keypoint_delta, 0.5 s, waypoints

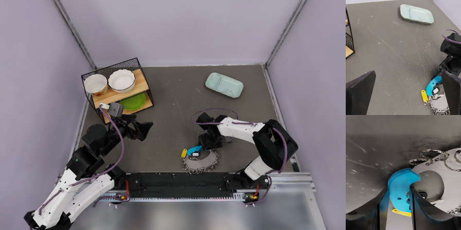R 121 946 336, -4 100 -2, 23 0 -97, 29. L -145 655 348, 57 14 81, 80 -30 -52, 91. Camera 960, -3 87 49, 100 3 0

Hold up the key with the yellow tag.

R500497499508500471495500527 L500500500496501502504498498
